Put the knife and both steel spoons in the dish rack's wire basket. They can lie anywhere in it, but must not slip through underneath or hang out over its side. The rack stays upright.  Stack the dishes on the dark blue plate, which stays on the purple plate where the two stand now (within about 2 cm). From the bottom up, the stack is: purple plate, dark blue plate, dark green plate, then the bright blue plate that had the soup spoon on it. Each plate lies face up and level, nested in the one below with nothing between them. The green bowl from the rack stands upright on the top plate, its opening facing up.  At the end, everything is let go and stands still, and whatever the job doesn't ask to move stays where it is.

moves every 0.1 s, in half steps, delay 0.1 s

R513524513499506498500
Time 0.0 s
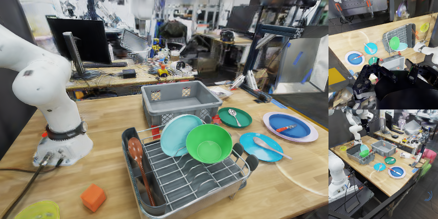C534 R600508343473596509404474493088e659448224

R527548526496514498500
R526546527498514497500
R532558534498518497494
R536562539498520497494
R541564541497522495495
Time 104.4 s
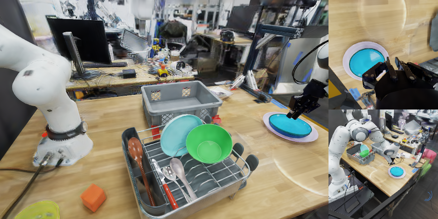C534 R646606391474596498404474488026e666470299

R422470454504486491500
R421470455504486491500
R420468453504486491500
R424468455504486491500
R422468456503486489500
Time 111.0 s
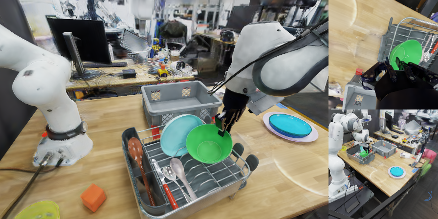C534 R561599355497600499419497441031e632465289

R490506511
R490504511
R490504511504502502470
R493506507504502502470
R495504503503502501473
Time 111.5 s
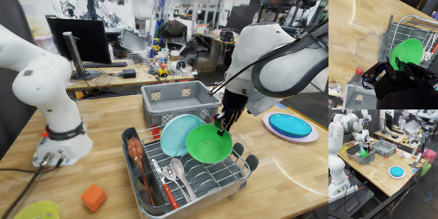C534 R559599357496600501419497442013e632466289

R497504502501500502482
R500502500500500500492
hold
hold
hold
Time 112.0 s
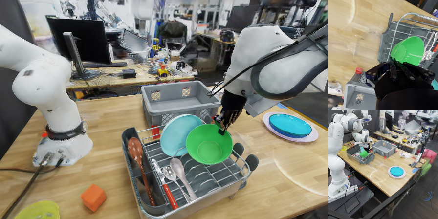C534 R559600357496600502419497442004e631465288

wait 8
R499476491
R497454483
R497430476
R502408468
R514382466
R526362463
R561366477497504499497
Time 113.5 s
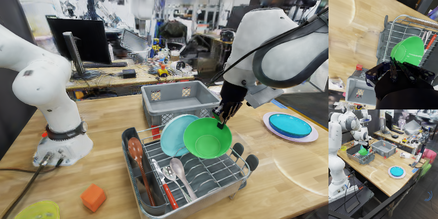C534 R556587355495600503418497442004e633461283

R594378489496506500497
R616420502494508501497
R623456509494510501497
R614484510492510502497
R607498510492510502497
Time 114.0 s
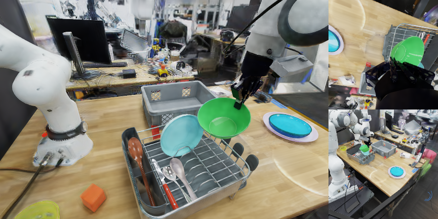C534 R573573361493600502414495449004e641454274

R602500513493510504497
R595498514494508506497
R595496517496508505497
R595496517497510507497
R590498518497510507497
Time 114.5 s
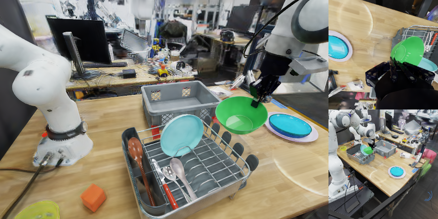C534 R590575367491600499410492457004e645454275

R591500519498510508497
R591504522498510508497
R586506522498510508497
R585510523500510507497
R582514527498510508497
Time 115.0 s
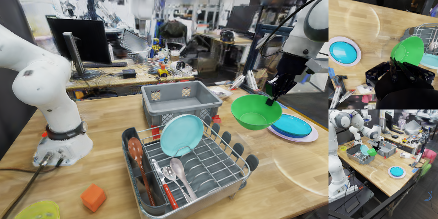C534 R606577373489599498407489464004e648454276

R578518528498510508497
R578522532498510508497
R578526536499510510497
R575524539499510510497
R575524543499510510497
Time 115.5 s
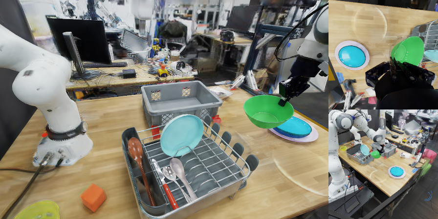C534 R622581378487599498405486472004e652455280

R576524545499510510497
R572524545499510510497
R573524547499510510497
R573526547499510510497
R572524545499510510497
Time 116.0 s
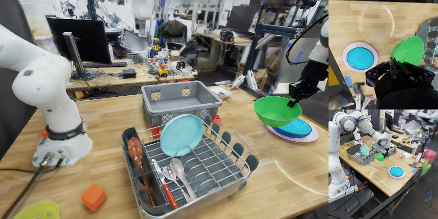C534 R638587386483599498403483481004e656459287

R575524546497510511497
R575524546497510511497
R574522544497510511497
R573522542496510509497
R573522542495510510497
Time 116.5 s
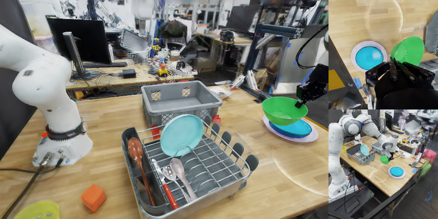C534 R654593394481598499402481490004e661465294

R572520541495508510497
R573520542494508513497
R575522543494510513497
R573520542496510512497
R573522542496510512497
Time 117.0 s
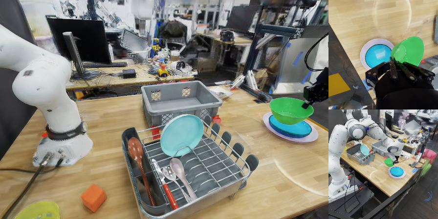C534 R669598401478598499402478498004e667472301

R570522542497510514497
R564520540497508514497
R548512532497506511497
R538514528497504511497
R526514524497504511497
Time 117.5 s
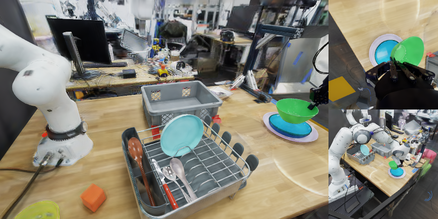C534 R680603406476597499403476505004e672479306

R522514521497504511497
R520512518497502511497
R518508515499502510497
R516504511499502510497
R515502509498502508497
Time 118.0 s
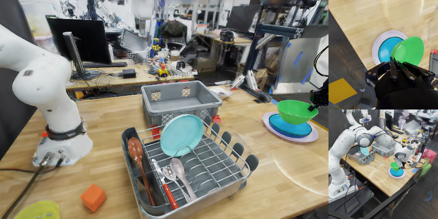C534 R685607409474597500404474508004e675484309

R512500509498502508497
R512500509498502508497
R509498506499502510497
R507494503498500508497
R504492502498500508497
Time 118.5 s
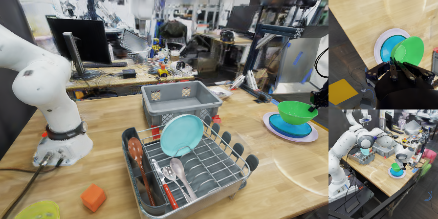C534 R687609410474597500404474509004e676486310

R501490502498500508497
R500488500500498507497
R499488498500500507497
R499490498500498507497
R499492498
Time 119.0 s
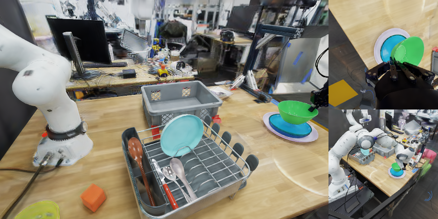C534 R687608410471596499405472510004e676487310

R500496500
hold
hold
R496502500
hold
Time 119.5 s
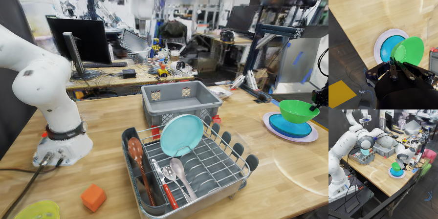C534 R687607410470595499405471509004e677487310

hold
hold
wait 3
R501514502
R502526503499502503497
R502534503
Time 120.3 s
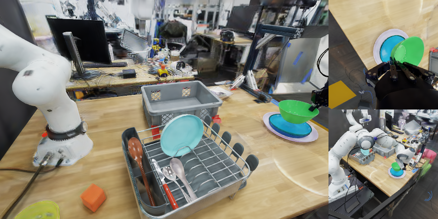C534 R687608410470595498405470509004e677488310

R501532506
R502528508
R502522508
R504520510
R504520510
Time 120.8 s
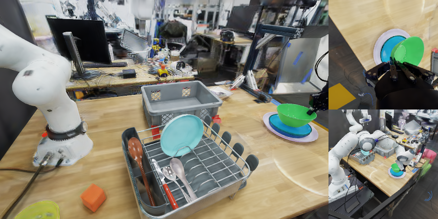C534 R687614410469595497405469510004e678491312

R504520510
R504520510
R504516510
R505510511
R505506511
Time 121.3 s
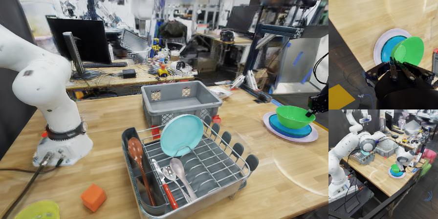C534 R686616409468595497406469510004e678493313

R505504511
R504504510
R504504510
R503504505
R502502503
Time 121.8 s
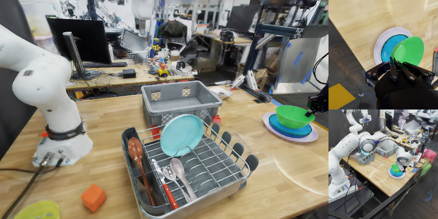C534 R687617411469595498405469510004e678493313

hold
hold
hold
hold
R499500498501500502531
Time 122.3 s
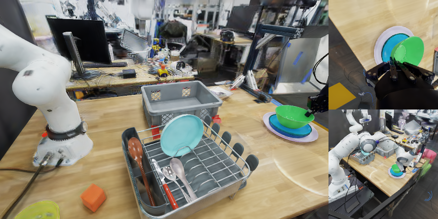C534 R687617411469595499405469510004e678493313

R499500498500500500531
R501500497500500500529
R500500496500500500519
R500500496500500500510
hold
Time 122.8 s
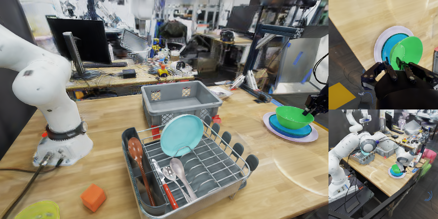C534 R687617411469595499405469510034e678493313

hold
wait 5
R509472499
R516446500
R522414498500498500512
R524388493498498501512
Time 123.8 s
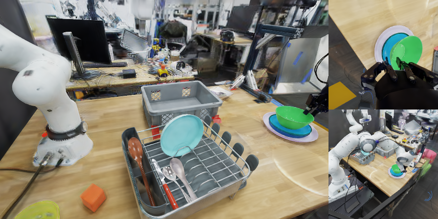C534 R689611413469595502405469509041e679490311

R518374487496498500534
R514370484494498501524
R507408481493498500524
R505450481492500498515
R505486481492500498506
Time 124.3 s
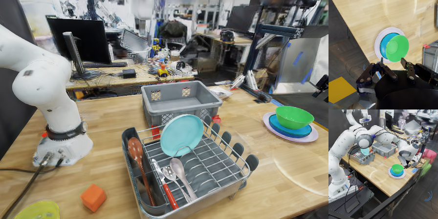C534 R691592413468595503406468508071e678483307

R504506479489500497500
R503508482490500499500
R505504485492500498500
R506502491493502497500
R505502497495502496500
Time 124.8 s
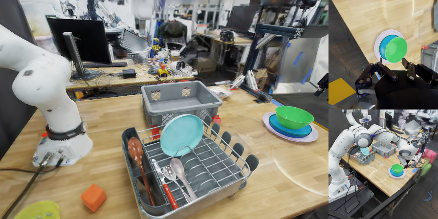C534 R692593411467595500406468508071e678482306

hold
hold
R499498505
R501498506
R503498505
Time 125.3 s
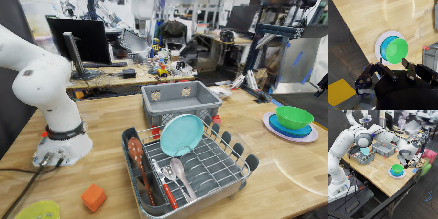C534 R691592410469595499405469509071e678482306

R504500502
hold
hold
hold
hold
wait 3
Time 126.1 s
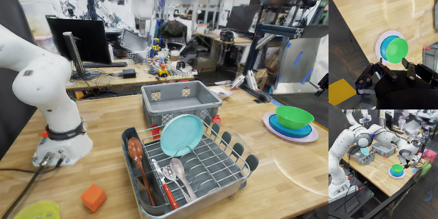C534 R692592411469595499405469510071e678482306

hold
hold
hold
hold
hold
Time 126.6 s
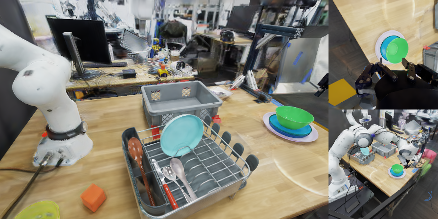C534 R692592411469595499405469510071e678482306

hold
hold
hold
hold
hold
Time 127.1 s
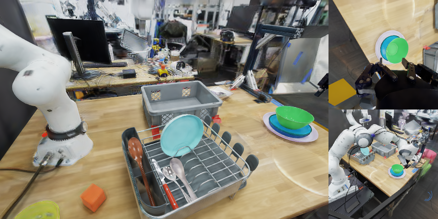C534 R692592411469595499405469510071e678482306

done
